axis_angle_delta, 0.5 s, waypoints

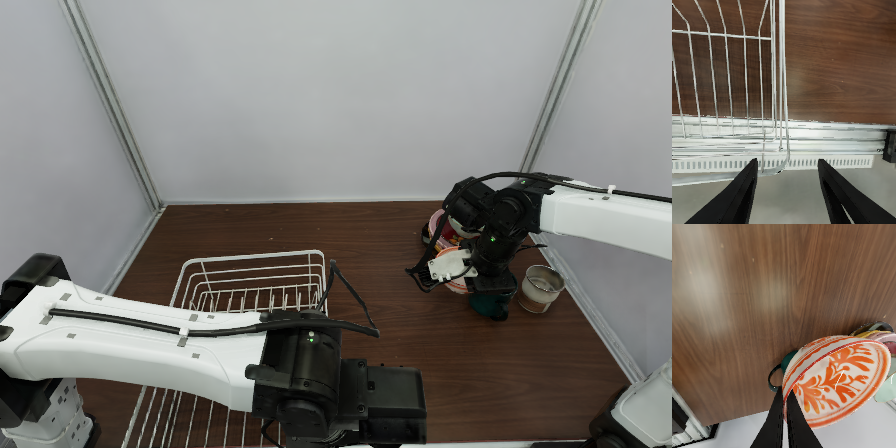R 261 -251 145, 22 -4 -97, 97 3 22, 3. L 27 14 153, 31 -10 -95, 7 -99 13, 58. Camera -170 11 657, 77 0 -63, -1 -100 -1

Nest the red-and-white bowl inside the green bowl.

right position: 15.0 -5.4 5.1; rotation: -0.05 0.18 -0.98 10.0; gripper: 0.0
left position: 0.0 0.0 0.0; rotation: -0.75 -0.25 0.61 0.2; gripper: 5.7
